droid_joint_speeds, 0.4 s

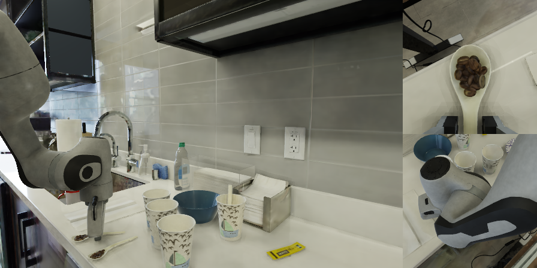R joints 31 16 -3 -134 2 150 -82, 458 241 13, 0 0 -100, 46 89 0, 22. Camera 180 -421 367, 74 67 -9, 67 -74 0

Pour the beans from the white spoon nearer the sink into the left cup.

[-0.02, 0.01, 0.01, 0.01, 0.03, 0.00, -0.04, 0.93]
